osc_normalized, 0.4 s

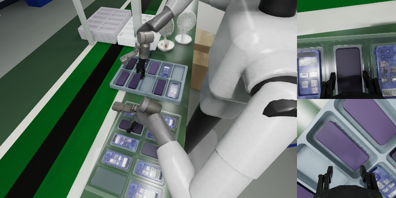R 432 -210 59, 15 13 -98, 66 -75 0, 59. L 381 141 23, 43 -2 -90, -5 -100 0, 59. Camera 205 425 714, 15 -56 -81, -97 -25 0

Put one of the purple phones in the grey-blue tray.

[0.000, 0.000, 0.000, 0.000, 0.000, 0.000, -0.64, 0.004, 0.004, 0.002, -0.005, -0.004, 0.012, 0.64]
